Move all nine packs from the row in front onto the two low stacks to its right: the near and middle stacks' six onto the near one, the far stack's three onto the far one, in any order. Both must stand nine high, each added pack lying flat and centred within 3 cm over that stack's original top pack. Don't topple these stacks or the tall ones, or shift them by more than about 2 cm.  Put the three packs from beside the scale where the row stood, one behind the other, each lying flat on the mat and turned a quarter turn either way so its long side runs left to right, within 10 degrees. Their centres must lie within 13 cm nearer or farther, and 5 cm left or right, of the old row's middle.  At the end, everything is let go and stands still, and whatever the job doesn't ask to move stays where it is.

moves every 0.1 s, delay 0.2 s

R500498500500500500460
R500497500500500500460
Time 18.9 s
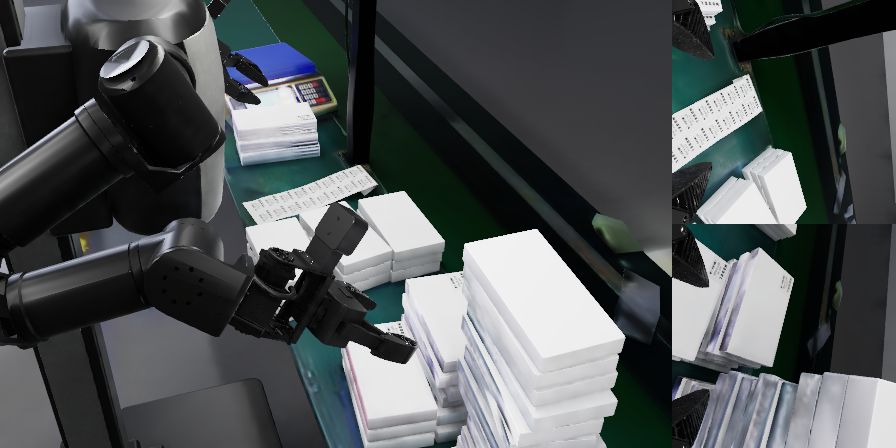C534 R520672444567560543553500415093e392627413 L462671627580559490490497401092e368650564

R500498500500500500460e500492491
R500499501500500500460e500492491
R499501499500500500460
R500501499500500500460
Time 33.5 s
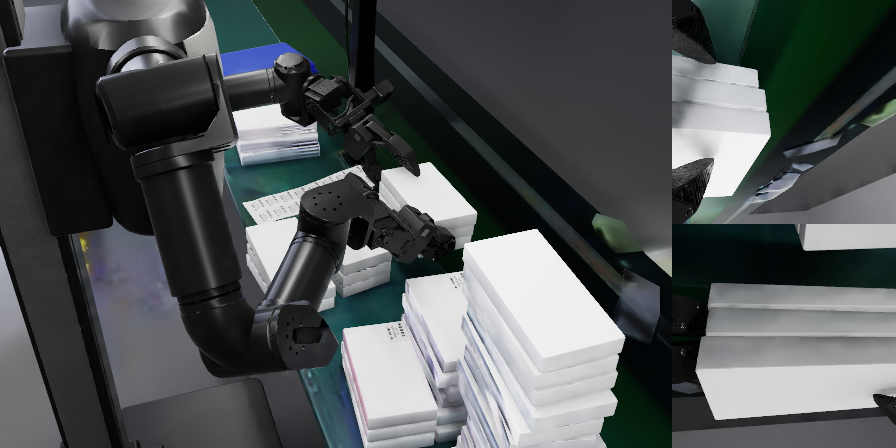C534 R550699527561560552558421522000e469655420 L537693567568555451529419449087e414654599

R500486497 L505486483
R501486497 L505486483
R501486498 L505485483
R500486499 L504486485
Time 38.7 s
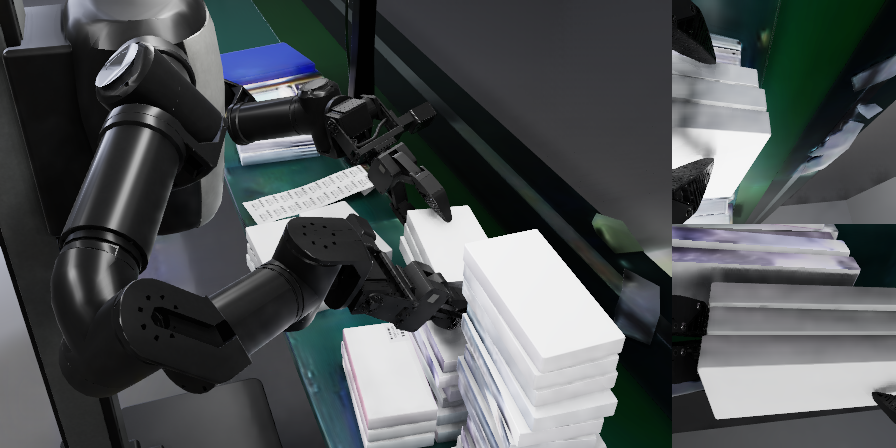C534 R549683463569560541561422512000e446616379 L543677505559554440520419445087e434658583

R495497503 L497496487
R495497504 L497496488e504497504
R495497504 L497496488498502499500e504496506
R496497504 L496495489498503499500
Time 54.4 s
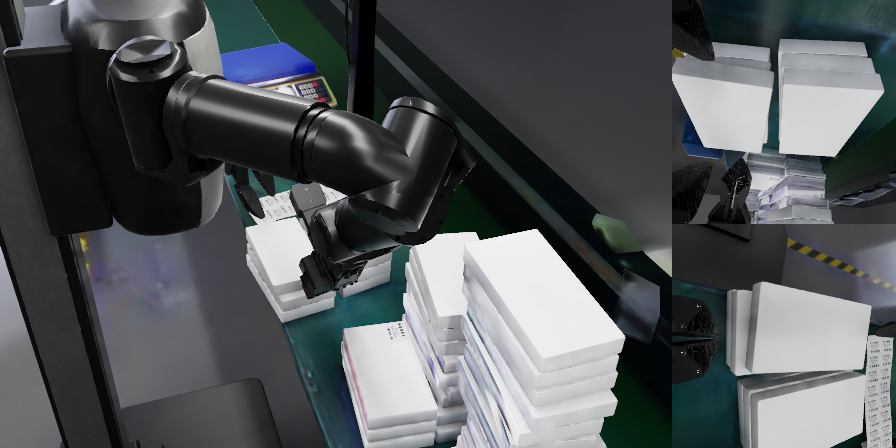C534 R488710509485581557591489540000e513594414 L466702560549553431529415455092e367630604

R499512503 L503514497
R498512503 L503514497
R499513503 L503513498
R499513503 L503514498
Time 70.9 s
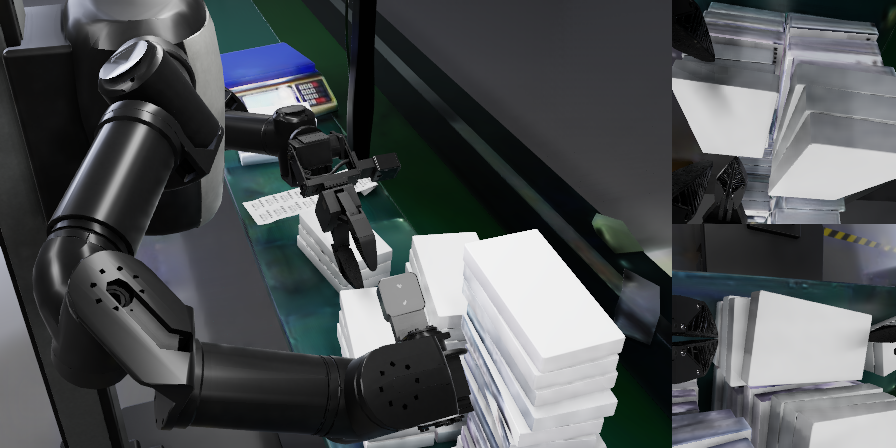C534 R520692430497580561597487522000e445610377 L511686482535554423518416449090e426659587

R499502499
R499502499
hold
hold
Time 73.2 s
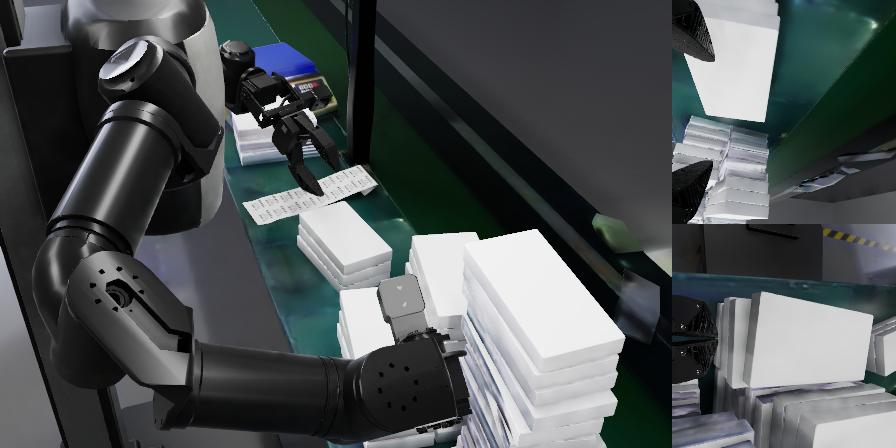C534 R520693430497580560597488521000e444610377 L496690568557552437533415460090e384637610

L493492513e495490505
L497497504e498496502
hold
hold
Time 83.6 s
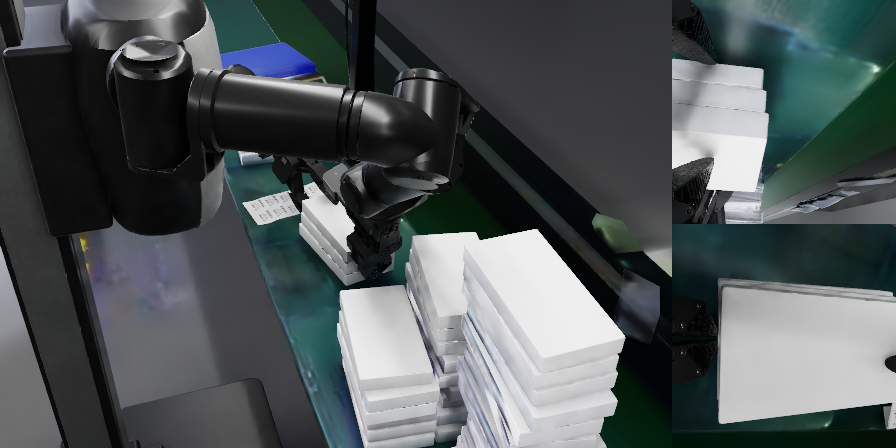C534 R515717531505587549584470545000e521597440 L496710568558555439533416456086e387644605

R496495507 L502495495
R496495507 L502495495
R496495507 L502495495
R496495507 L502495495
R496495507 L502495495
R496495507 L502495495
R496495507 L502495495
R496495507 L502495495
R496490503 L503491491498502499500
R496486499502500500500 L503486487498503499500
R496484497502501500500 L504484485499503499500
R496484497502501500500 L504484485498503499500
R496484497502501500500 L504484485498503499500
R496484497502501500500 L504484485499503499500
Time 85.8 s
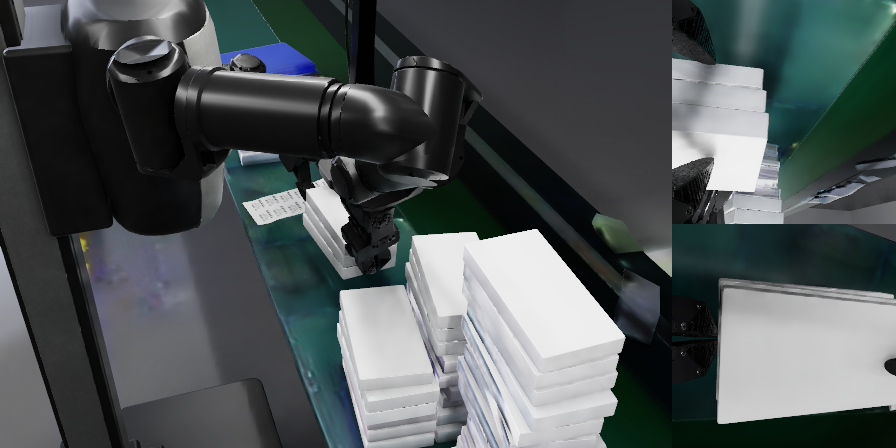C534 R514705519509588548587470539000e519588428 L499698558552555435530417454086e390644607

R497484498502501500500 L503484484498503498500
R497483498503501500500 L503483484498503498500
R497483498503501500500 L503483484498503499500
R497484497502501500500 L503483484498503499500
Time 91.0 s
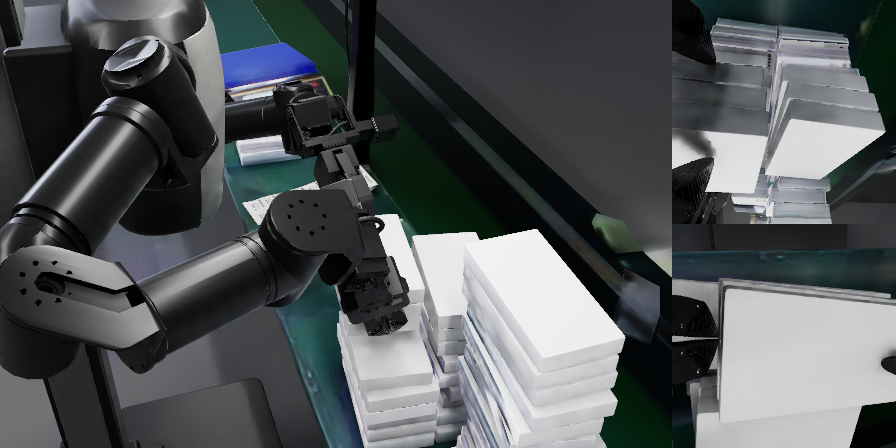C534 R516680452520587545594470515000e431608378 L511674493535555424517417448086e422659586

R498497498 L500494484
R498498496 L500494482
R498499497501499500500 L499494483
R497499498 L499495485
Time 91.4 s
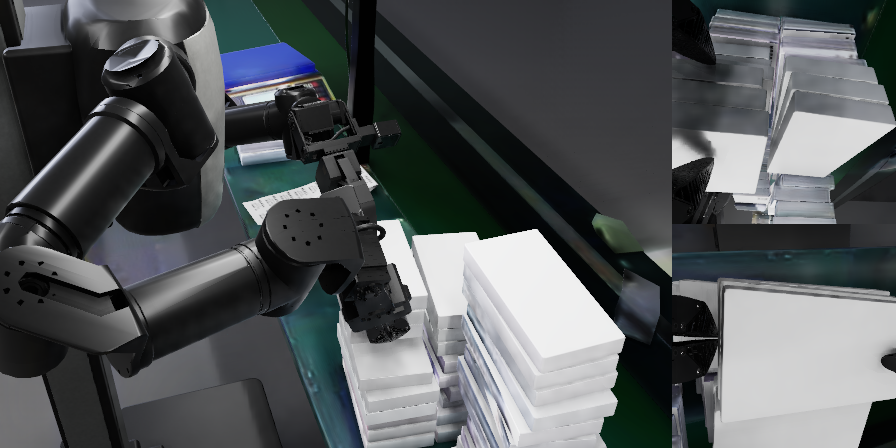C534 R517680448522587544594469515000e428608379 L511675490534554423517416448086e424660584

R497498499 L499494486e508498500
R498498500 L500494486498502499500e509498502
R497498501502499500500 L499494488
R496499502 L499495488
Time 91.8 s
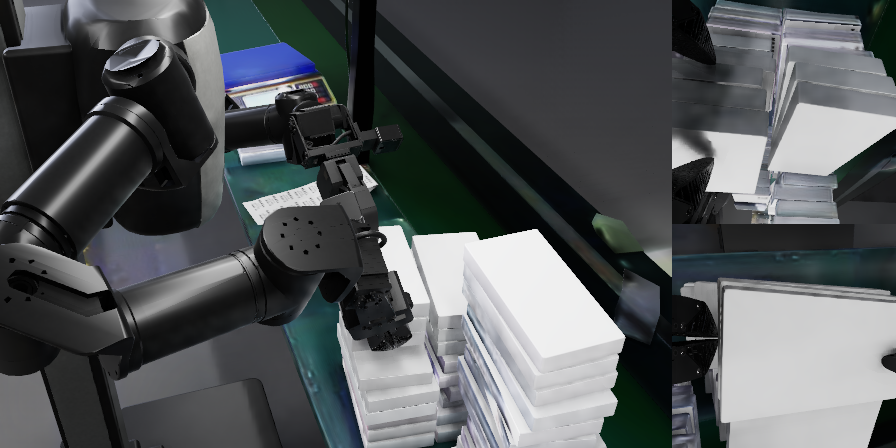C534 R517680445522587544594469515000e426608379 L512675486534554423517416448086e425660582

R497499502 L499495488
R498498502 L499494489
R497498503 L499494489e507498501
R497498503 L499494489e508498502
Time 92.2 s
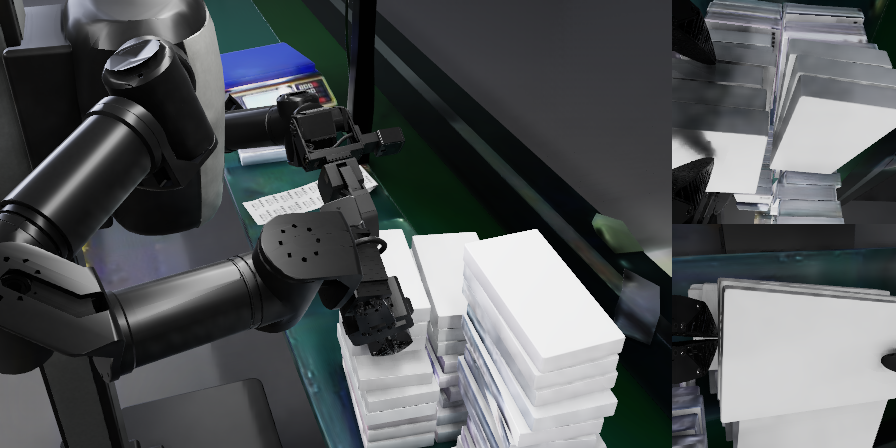C534 R517680443522587544594469514000e425608380 L512675484534554423516416448086e427660582

R497498504 L498494490
R497498504502499501500 L498494490
R497498503 L499494489
R498498503 L499494489498502500500
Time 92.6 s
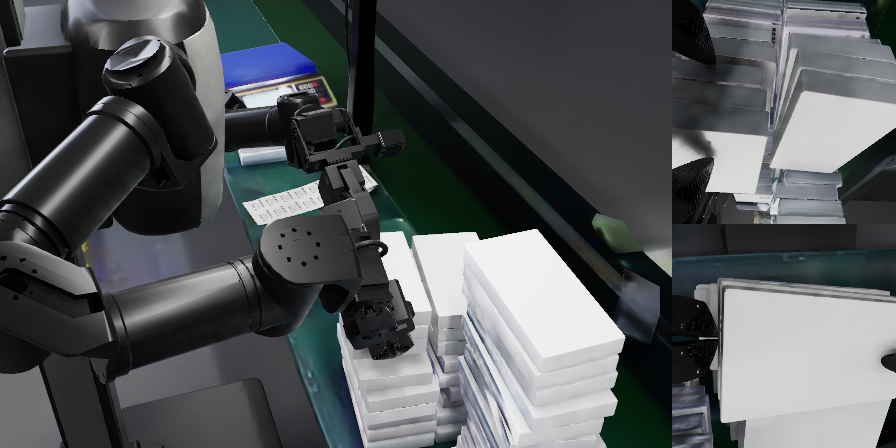C534 R517680441522587544594469514000e424608380 L512675483534554423517416448086e428660583

R498498503 L499494489e508498500
R497498503 L499494490
R497498504 L498494490
R497498504 L498494491
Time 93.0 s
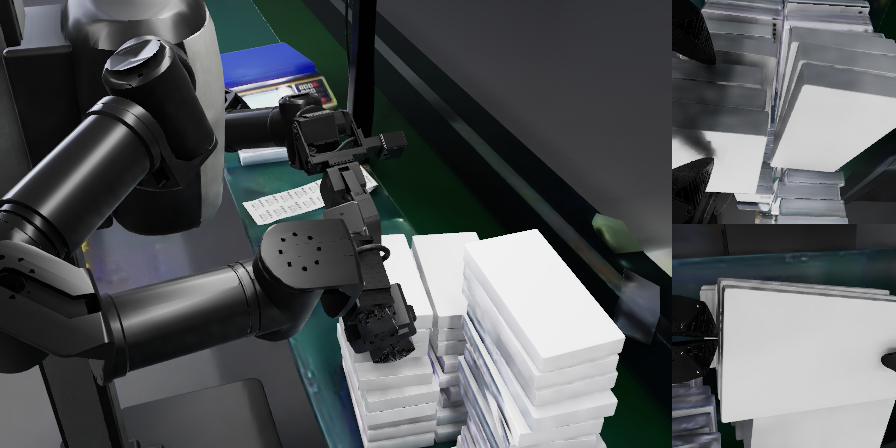C534 R517680439522587544594470513000e424608380 L512675481533555423517416448086e429659582

R497498505e497504502 L499494492
R497498506 L499494493
R498498507 L499494493
R498498507 L499494493
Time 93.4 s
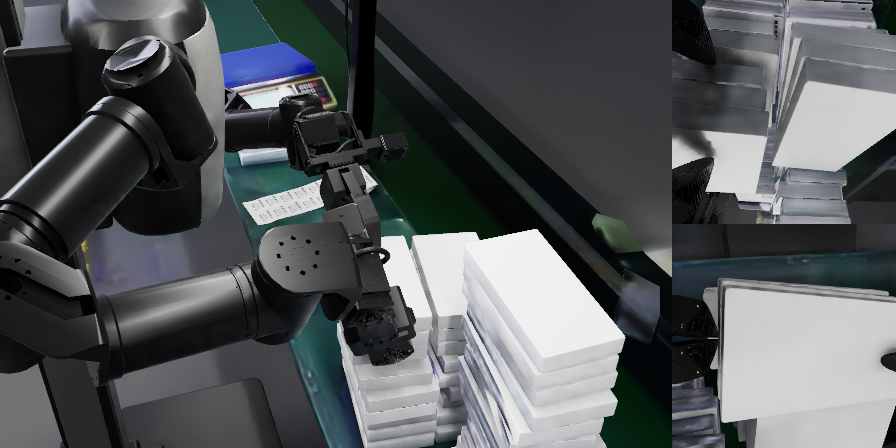C534 R517680438521587544595470513000e423608380 L512675480533554423516416448086e430659582

R498498507 L499494494
R498498507 L499494494
R498498507 L499494494
R498498507 L499494494
R498498507 L499494494
R498498507 L499494494
R498498507 L499494494
R498499507 L499494493
R498499507 L499494493
R501503507502499499500 L502497493499501499500
R504507507503500498500 L505500492500502498500
R505509506504500497500 L506502492501502497500
R505509506504499497500 L506502491501502497500
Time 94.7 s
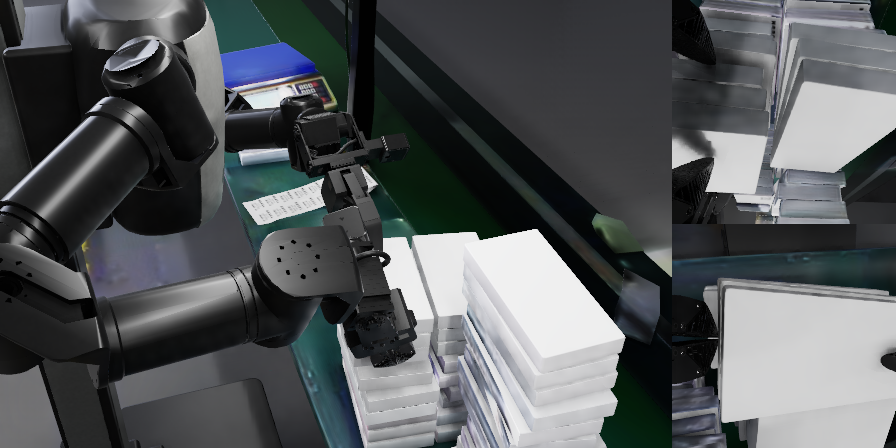C534 R517681438522587544594470513000e423609380 L513675480533555423516417447086e430659582

R502508506503499499500 L502502492
R499506507 L500501493e505497504
R499505507 L498501493e504497506
R498505508 L498502494
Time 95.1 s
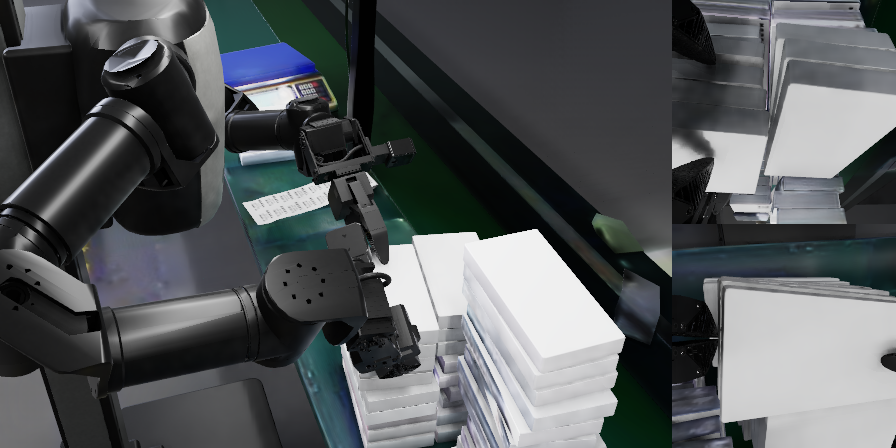C534 R520686438525585547594467510000e424610380 L516679479534556425513418445086e433659582

R500502503 L499501495498501500514
R501501497 L501498496
R500495494501499500514 L499495499
R500490491500500500510 L498492504
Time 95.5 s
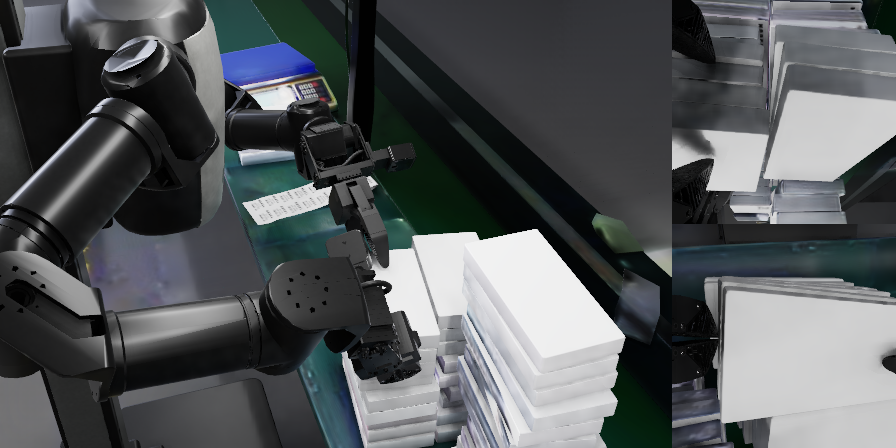C534 R520687437525584548593466511000e424610380 L516680478533555424513417446089e434658583

R502488490500500500507 L498491507
R501492493 L499494506
R500493494500501499517e494503503 L499494505
R498492496500501500517 L499492505e501497508
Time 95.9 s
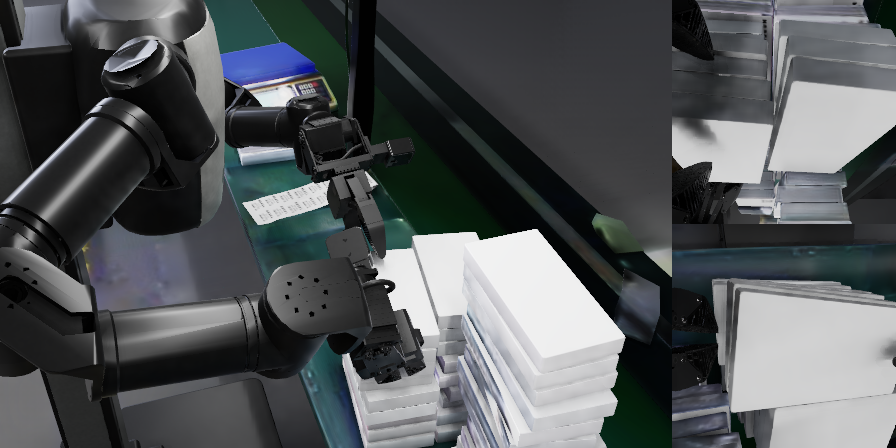C534 R520684435524584549593466512009e423610381 L515677479533554423512417446092e434657585

R499490497500501500529 L500490506e502496508
R500489498500500499521 L499490506
R499490497500500499530 L499490505
R498491497500500500522 L501490506
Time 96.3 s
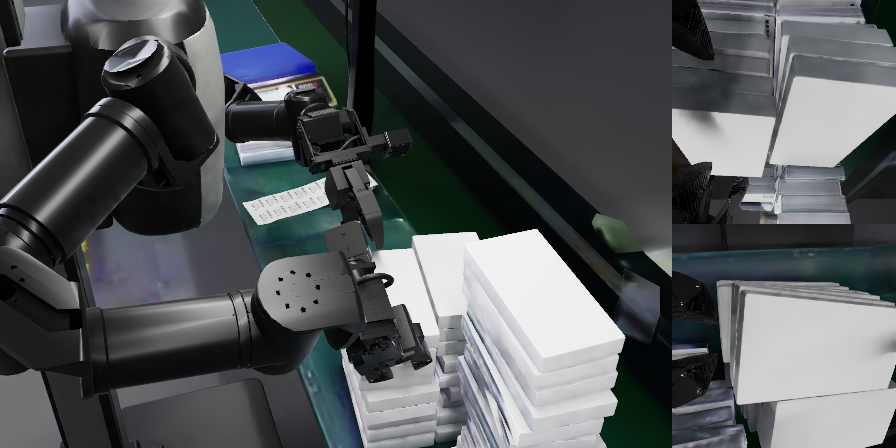C534 R519680433524584548593466512033e421610381 L513674481532555423513417446092e434657587

R498491497500501500530 L501490506
R498491497500501500522 L501489506
R498491497500500500530 L500489506
R498491496500500500522 L500489506
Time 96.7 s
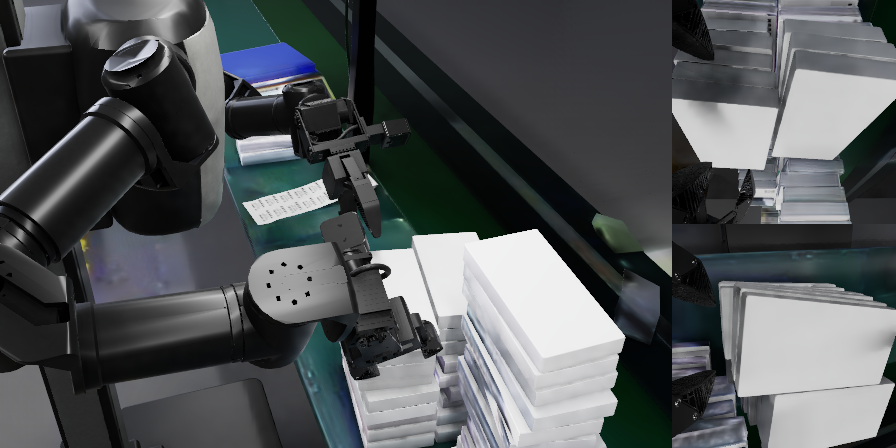C534 R518677432524584549593466512066e420610382 L513670483532555423513417446092e434656588

R499494498500501500514 L501494504
R500498499500501500505 L502498502
L502500502
L502500502
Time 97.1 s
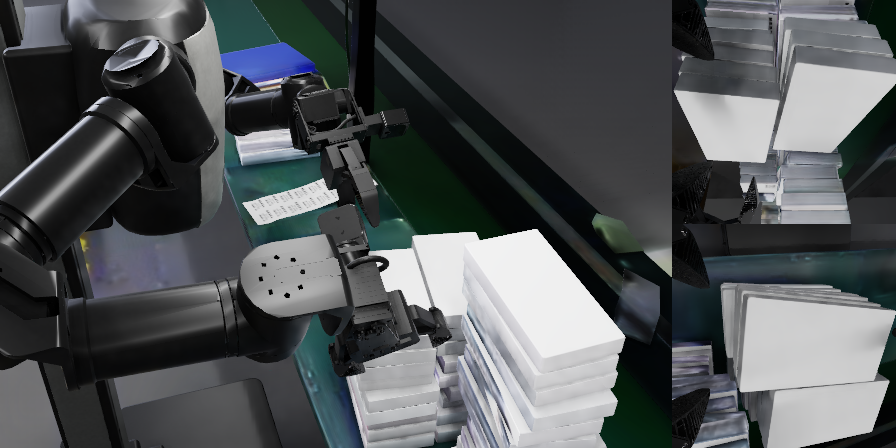C534 R518674432524584548593466512092e418609382 L512667484532554423512416446092e434655589

L502500501
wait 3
L503500503500499499500e498500501
L510501512500497497500e494501502
L519504525500493495500e487502505
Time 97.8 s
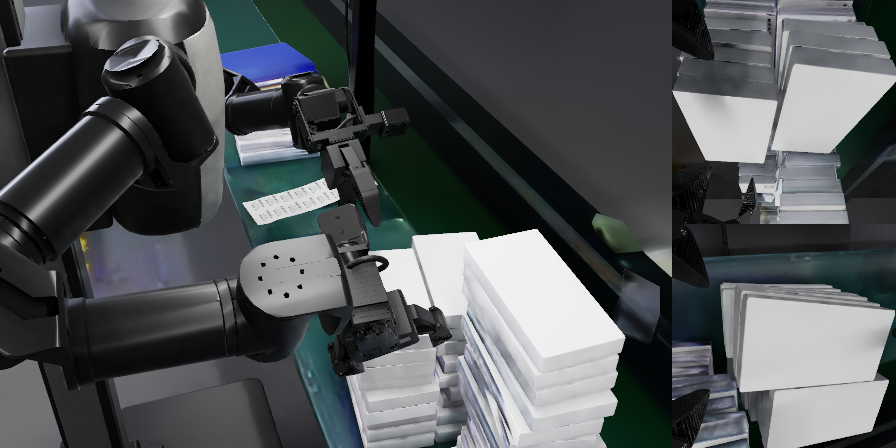C534 R518674432524584549593466512092e418609382 L513667485533555423512417446092e433655590

L526508539500490494500e480502507
L530511553501488493500e475501509
L531516568503486491500e470500511
L527521582506486490500e465498513
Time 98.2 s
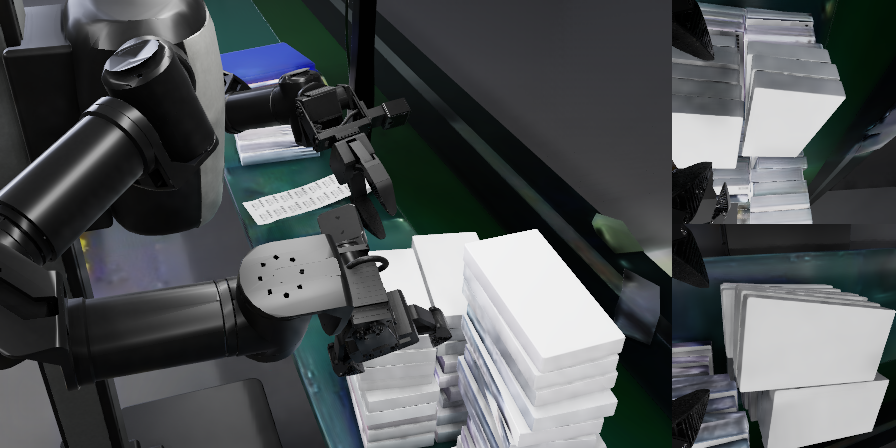C534 R518674432524584548593466511092e418609382 L522668497546551427511416447092e428656592

L520526593509486491500e462496514
L511529602511486492500e460493515
L499531609514488494500e458490515
L487533613517490496500e459486515
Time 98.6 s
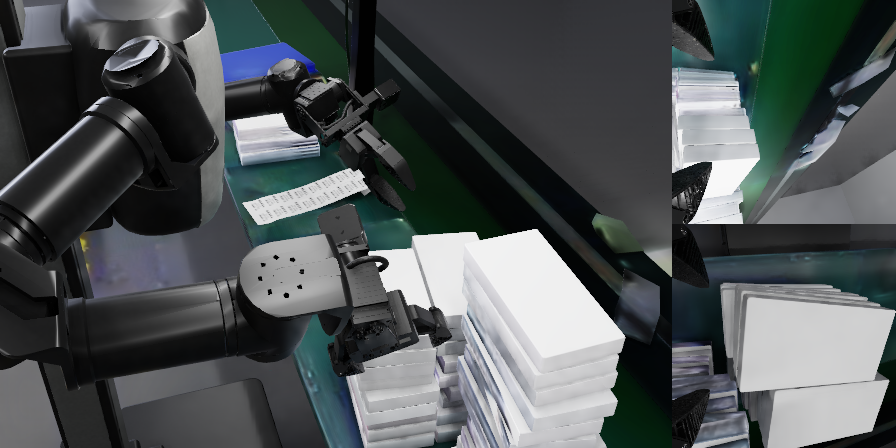C534 R518674432524584548593466511092e418609382 L532675526564549441509419442092e416655596

L477530615519492498500e459483515
L466528612519494501500e461480515
L459522609519495502500e463477514
L452516603519496504500e466476513
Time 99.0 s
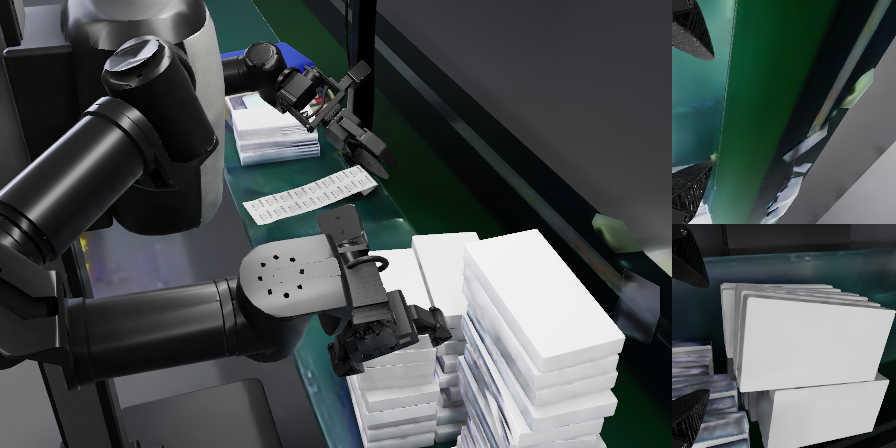C534 R518674431524584548593466511092e418609382 L527689576575556465512436424092e398649603

L449510594518497507500e470475512
L451503584516498507500e476475512
L454498574514499507500e480477510
L458496562512499507500e484480509
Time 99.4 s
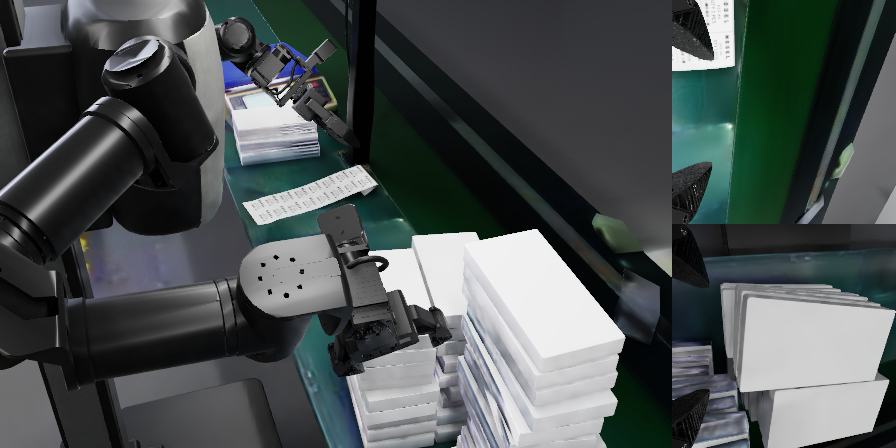C534 R518674431524584548593466511092e418609382 L508695617572567485519460410092e385640608

L466493548509499506500e488483507
L475494534506499505500e492487505
L485496520504500503500e495492503
L493499507e498497501
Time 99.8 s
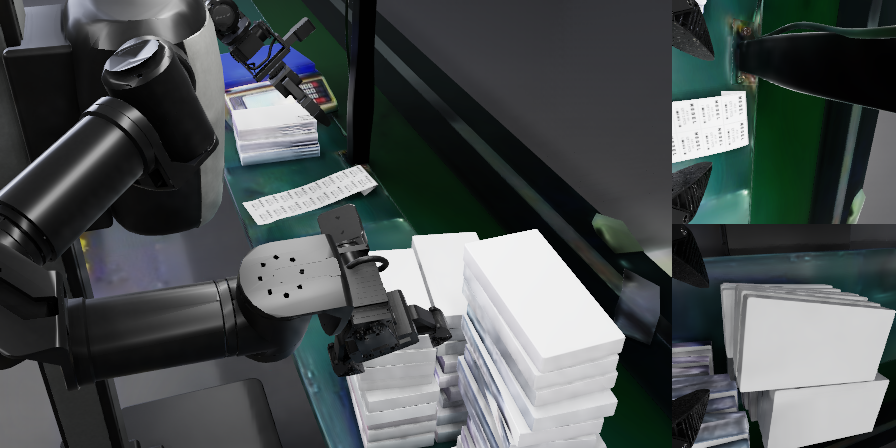C534 R518674431524584548593466511092e418609382 L493693640566575497523476406092e379632612

L497501500
L499501498
L499501498
L499501498
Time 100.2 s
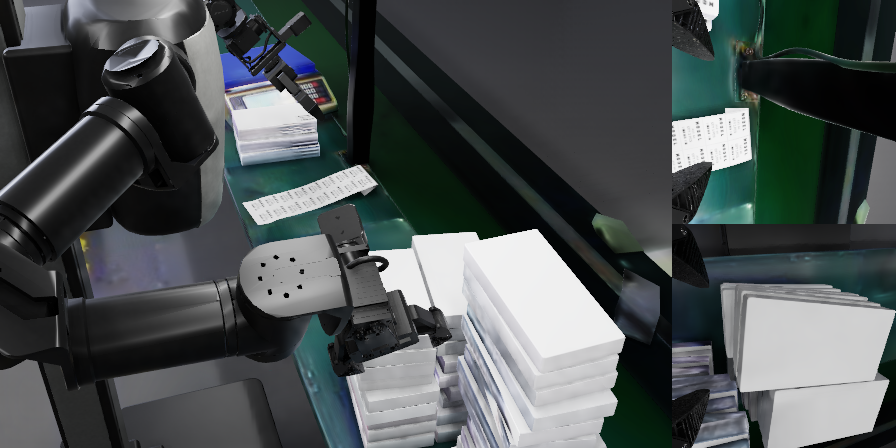C534 R518674431524584548593466511092e418609382 L491692644565576499523479405092e379630613

hold
L500503507e503499503
L501510528503500502500e511495511
L501515555507499505500e521489520
L496515572509499508500e527483525
L488511579510499509500e527480524
L482505571509499508500e521481519
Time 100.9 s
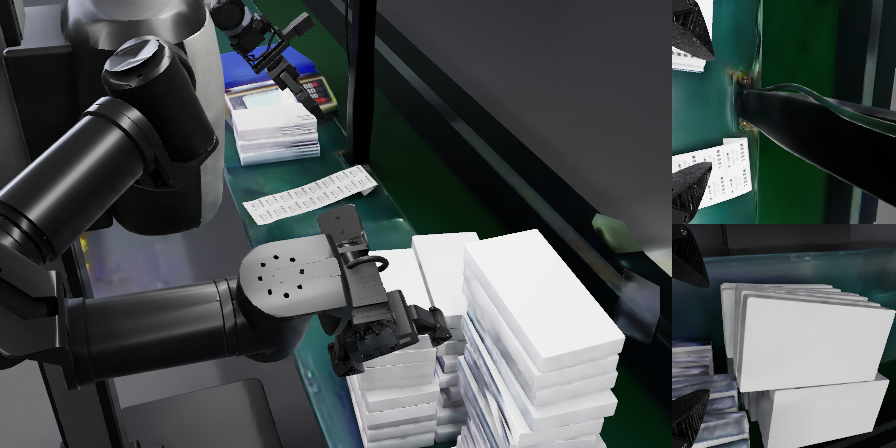C534 R518674431524584548593466511092e418609382 L490697659561579504524486404092e383628617

L485501547506499506500e513486512
L493500520503499503500e506494505
L500499504
hold
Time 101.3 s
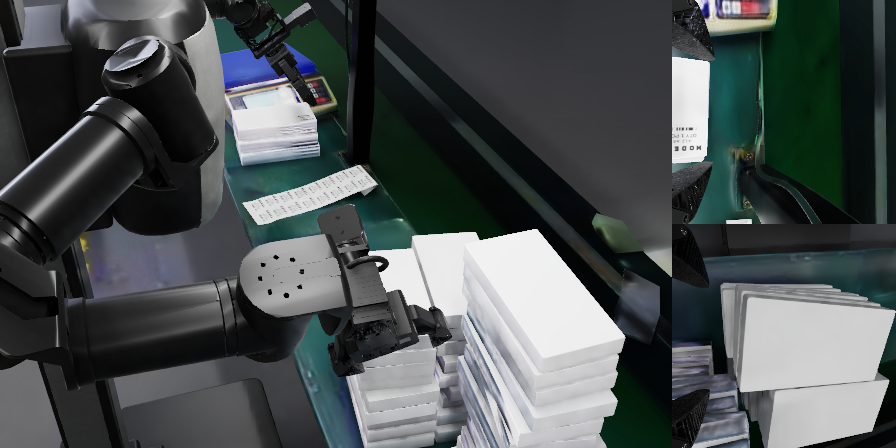C534 R518674431524584548593466511092e418609382 L484699683553584514526499403092e391621624

hold
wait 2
L505504502498500507486
L509508503496500514486
L509501506499501510488
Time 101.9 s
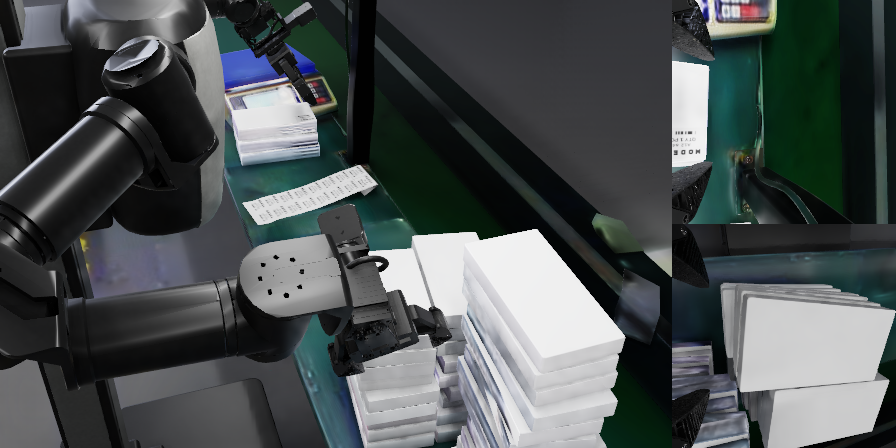C534 R518674431524584548593466511092e418609382 L484700683551585513526499403091e393621625

L509503504498501510483
L507509502496500514488
L512505501497500510491
L510507499498500504492
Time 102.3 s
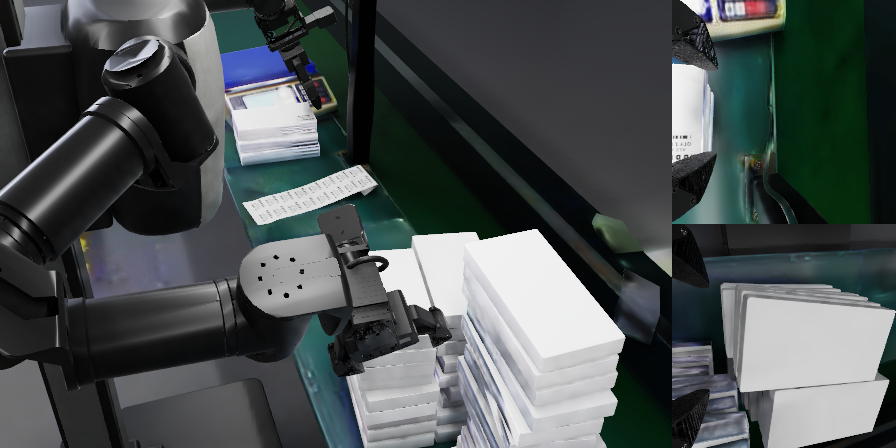C534 R518674431524584548593466511092e418609382 L486703685534594510526501403073e407617629

L503513499499500503494
L501516498
L503516497499500502500
L501516499499500503500
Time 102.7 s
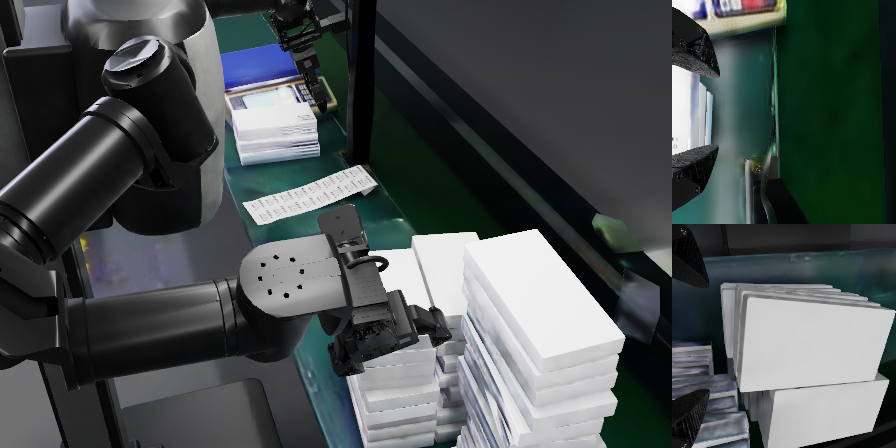C534 R518674431524584548593466511092e418609382 L489706685527596508526501403064e419618628

L503515498
L502510498499500501500
L495504497
L491499496
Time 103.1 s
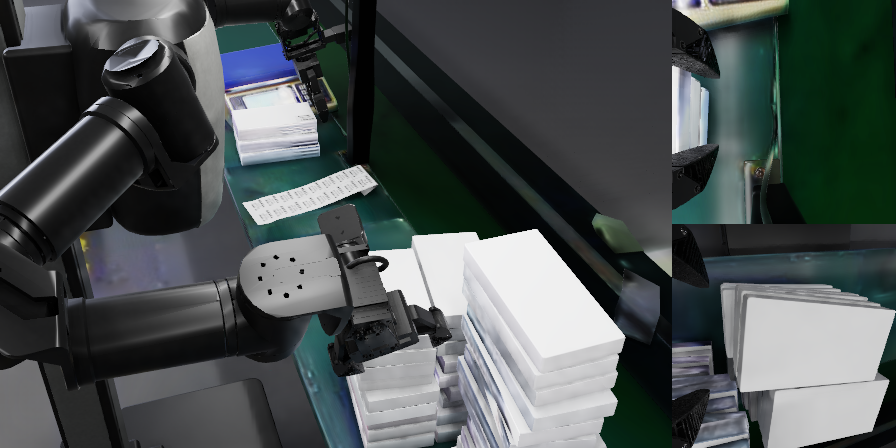C534 R518674431524584548593466511092e418609382 L489712685524597507526501403063e423620627

L484498497
L484497497
L484498497
L488499498
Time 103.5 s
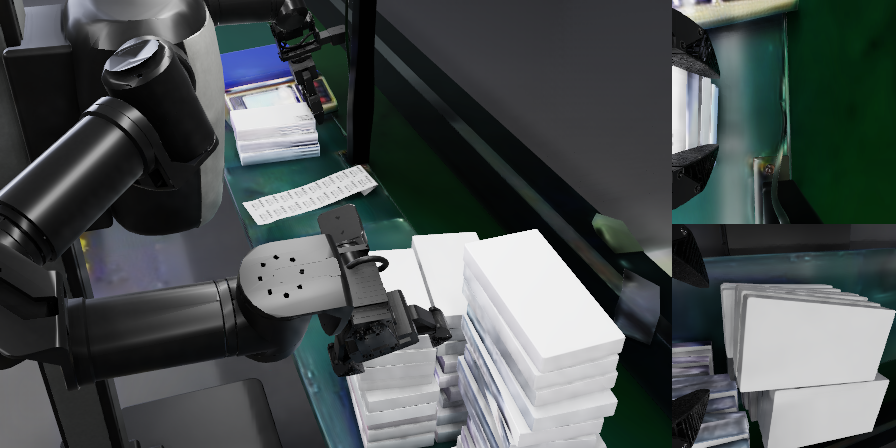C534 R518674431524584548593466511092e418609382 L486712683524597506525500403063e419620628

L487500498
L486500497
L483499497
L482499496
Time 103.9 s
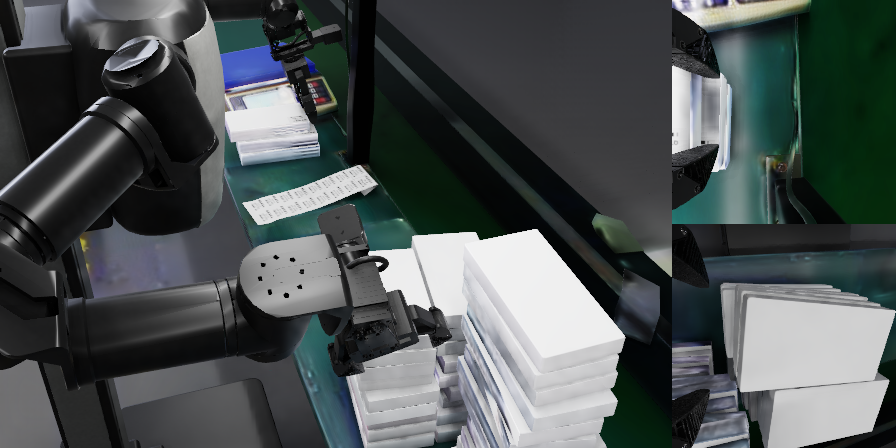C534 R518674431524584548593466511092e418609382 L482711682524597506525500403063e413619628

L482499497
L487500498
L494495500500499499500
L499488500500497498500
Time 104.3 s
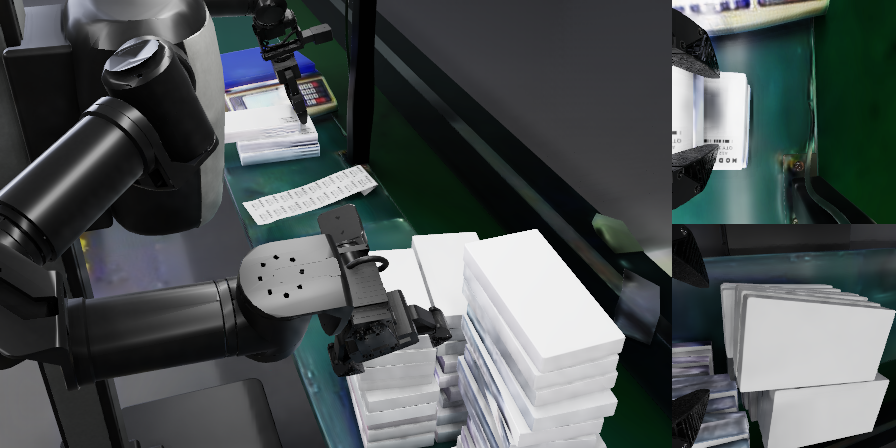C534 R518674431524584548593466511092e418609382 L476710680524597506526500403063e407617629

L500484502500497497500
L501484502500497497500
L500486503500497497500
L500488501500493493500
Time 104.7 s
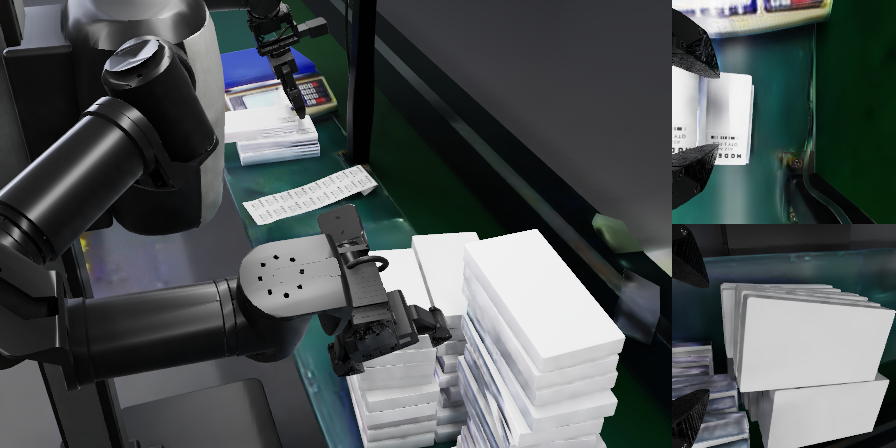C534 R518674431524584548593466511092e418609382 L475706680526596507529499404063e403615629

L498489502500489490500
L497491500499488488500e471512489
L497491500499487487500e471518485
L496492501500487487500
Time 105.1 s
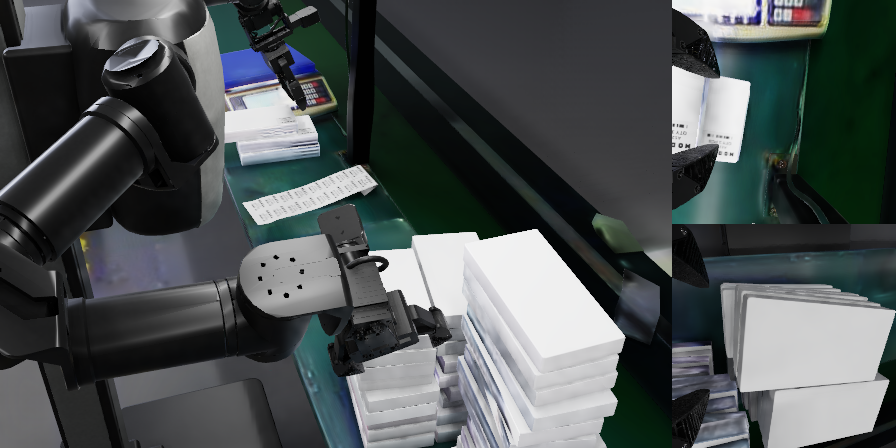C534 R518674431524584548593466511092e418609382 L475701680536593510539495408063e396617627

L497492500500487487500
L497491500499487487500
L498490500499487487500
L497491500499487487500
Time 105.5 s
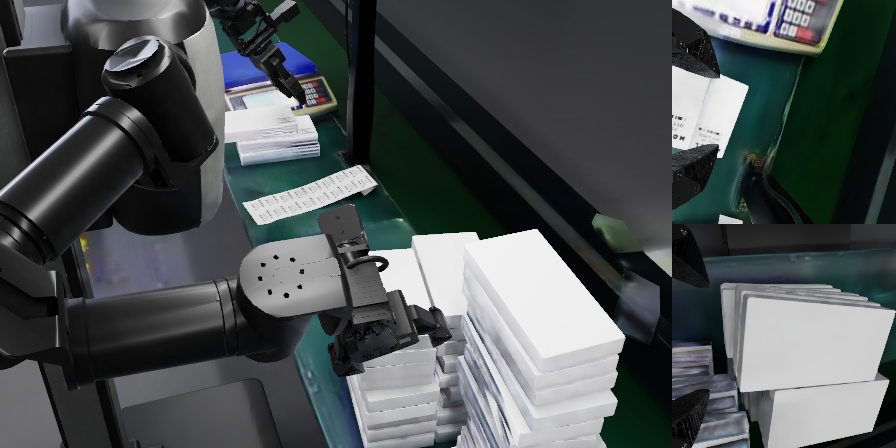C534 R518674431524584548593466511092e418609382 L474697680549585518554486417063e386626619

L498491499499487487500
L497491500499487487500
L498490500499487487500
L497490501500487487500
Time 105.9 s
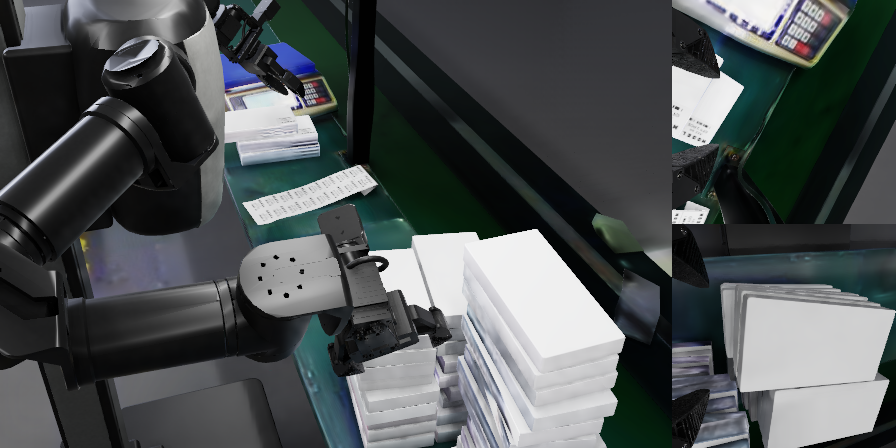C534 R518674431524584548593466511092e418609382 L474694680560576527565474428063e381637608

L498490500500487487500
L498495500499492493500
L500498500500497497500
L500497502
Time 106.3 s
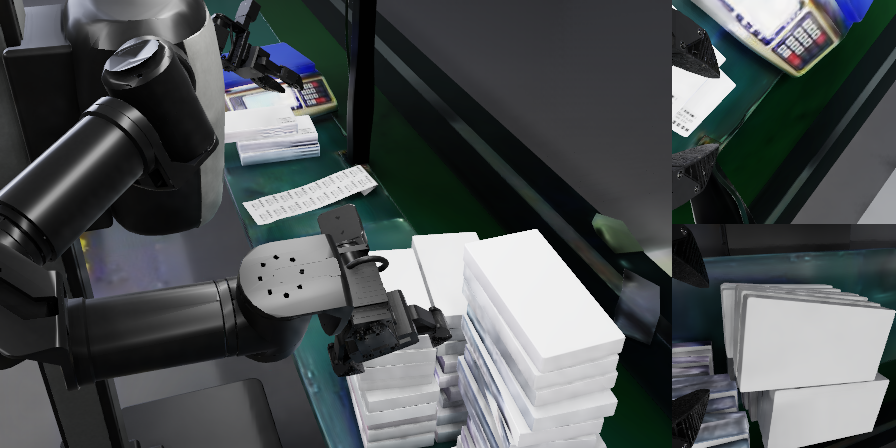C534 R518674431524584548593466511092e418609382 L473691680566566537571464439063e380646597

Le497498501
hold
hold
hold
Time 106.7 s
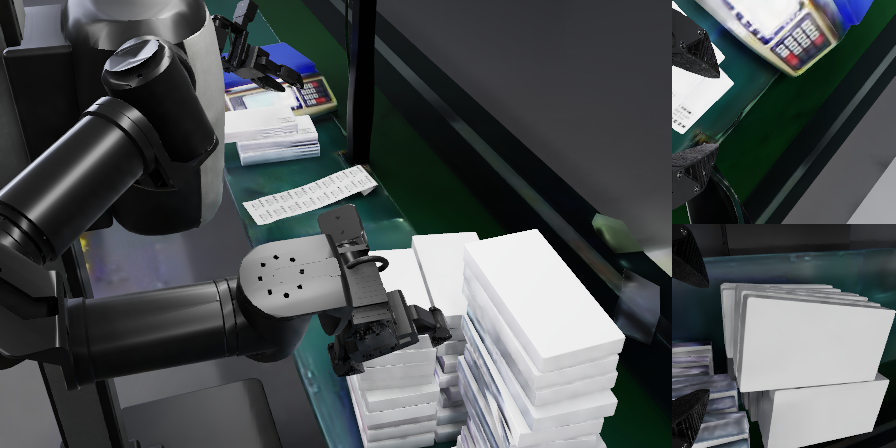C534 R518674431524584548593466511092e418609382 L473690680567564538571461441063e379647595

hold
L502502496499501499500e498498501
L508504484496503496500e493497499
L515507468492506492500e487494496
L517510454488508488500e481492494
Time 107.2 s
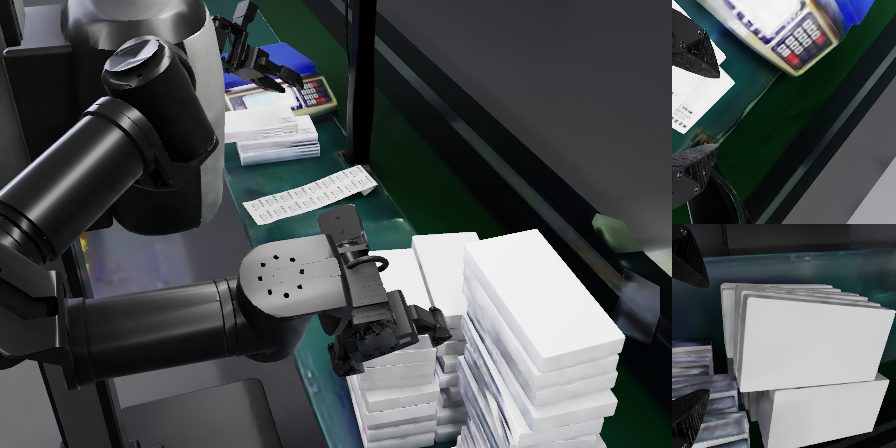C534 R518674431524584548594466511092e418609382 L474690679568563537570459441063e378646595

L514511445484508485500e476489491
L507510441480505483500e472485489
L497509443478501482500e468481487
L485508450476497481500e467477486
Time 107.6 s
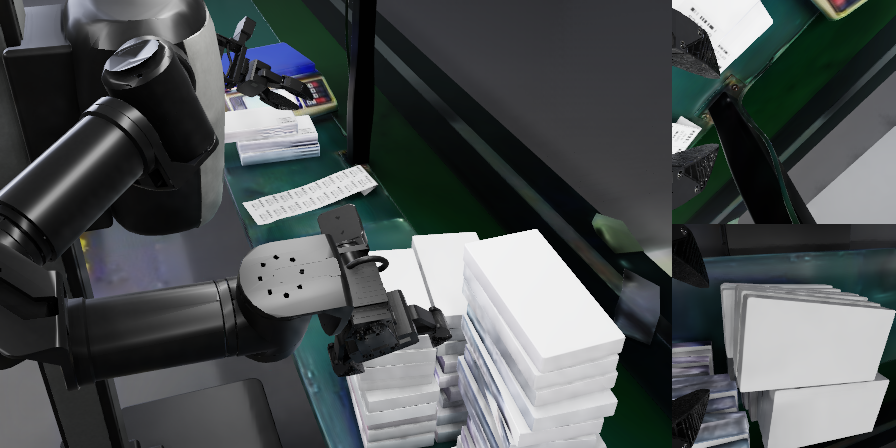C534 R518674431524584548594466511092e418609382 L481691662582554520555439443063e372644593

L472510462476492482500e467474485
L458513478477486485500e468470486
L444517492479481489500e470468486
L431521503482477493500e473466487
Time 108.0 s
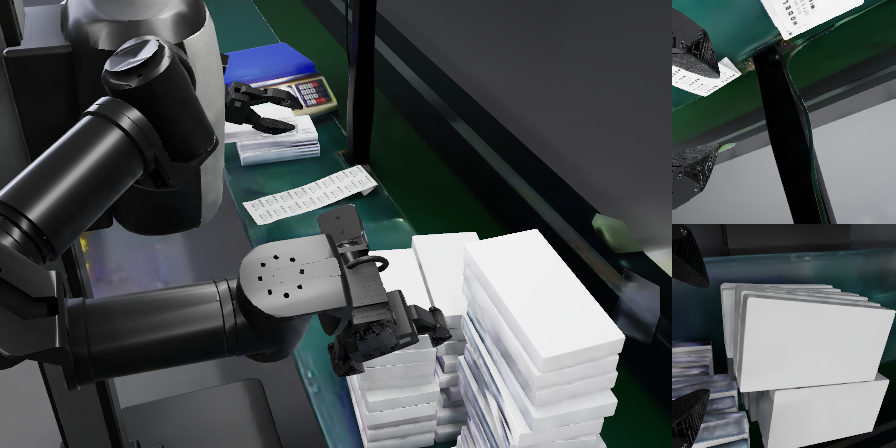C534 R518674431524584548594466511092e418609382 L476691643595528511530408475063e358633587

L422524510486475496500e476466488
L417526511490476499500e481468490
L418524510493478502500e485471492
L426520507495481504500e488474493
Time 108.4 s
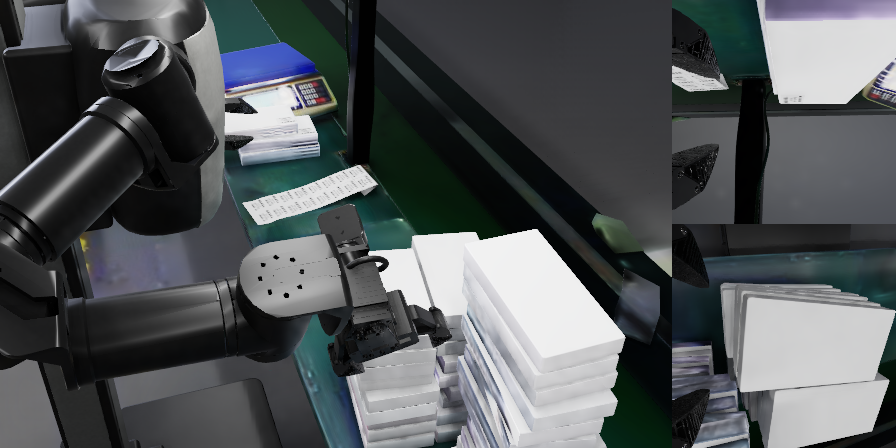C534 R518674431524584548594466511092e418609382 L448697646590521538520402506063e347620582

L442513503497486504500e492480495
L464508500499492503500e495488497
L485503500500497502500e498495498
L496501500
